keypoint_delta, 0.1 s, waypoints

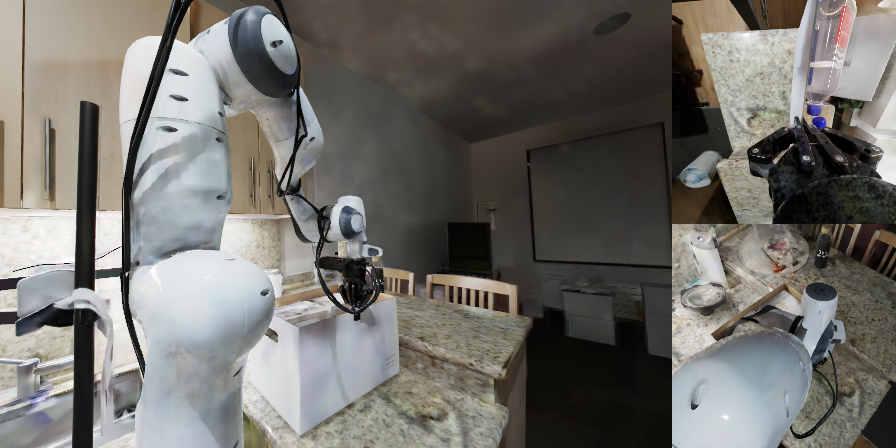R 48 251 712, 1 100 -2, -65 2 76, 4. Camera 502, 0 -3 100, 100 4 0

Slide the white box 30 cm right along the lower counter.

R518485487495501507501500501
